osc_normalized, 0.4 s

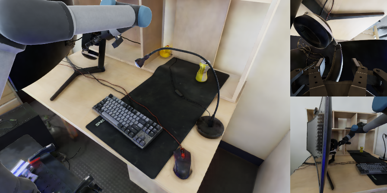R 669 296 246, -36 80 -49, -93 -37 8, 50. Camera 92 -468 639, 61 44 -66, 56 -83 -3

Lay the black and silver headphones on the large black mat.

[-0.022, 0.054, -0.041, 0.000, 0.000, 0.000, -0.18]
